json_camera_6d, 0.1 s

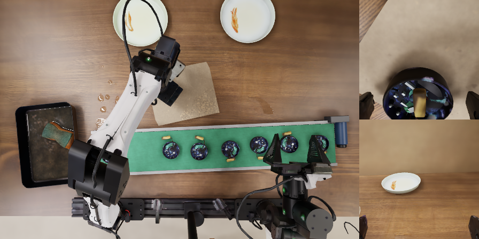R 298 50 562, 4 -100 6, 100 4 1, 94. L -61 -100 725, 0 3 100, 82 58 -2, 82. Camera 749, 0 -1 -100
{"right": {"position": [0.298, 0.050, 0.562], "rotation": [0.015, -0.059, -0.998, 0.999, 0.045, 0.012], "gripper": 0.094}, "left": {"position": [-0.061, -0.100, 0.725], "rotation": [0.577, -0.816, 0.030, 0.817, 0.577, -0.015], "gripper": 0.082}}

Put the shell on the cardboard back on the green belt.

{"right": {"position": [0.298, 0.050, 0.562], "rotation": [0.014, -0.058, -0.998, 0.999, 0.045, 0.012], "gripper": 0.094}, "left": {"position": [-0.062, -0.101, 0.727], "rotation": [0.579, -0.815, 0.031, 0.816, 0.579, -0.013], "gripper": 0.083}}
